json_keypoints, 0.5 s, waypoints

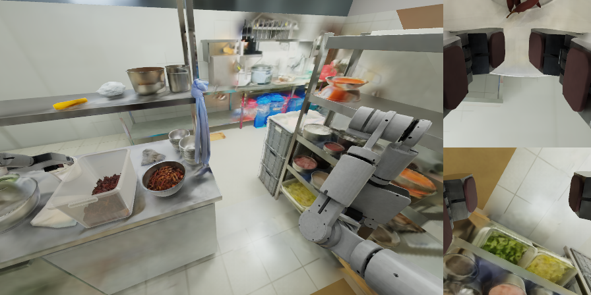R 360 -452 60, 1 -1 -100, 66 75 0, 101. L 753 966 69, 67 36 -65, -47 88 0, 36. Base. Camera 54 -1 682, 82 1 -58, 0 -100 -1
{"right": {"points": [359.0, -450.3, 179.7, 319.6, -496.8, 59.9, 400.0, -406.4, 59.5]}, "left": {"points": [672.5, 923.3, 146.4, 740.0, 991.3, 68.7, 766.4, 941.6, 68.6]}, "base": [0.0, 0.0, 0.000]}

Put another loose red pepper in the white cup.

{"right": {"points": [358.8, -450.7, 179.7, 319.3, -497.1, 59.9, 399.9, -406.8, 59.5]}, "left": {"points": [668.3, 921.4, 148.2, 741.0, 979.8, 70.6, 757.4, 949.0, 70.7]}, "base": [0.0, 0.0, 0.001]}
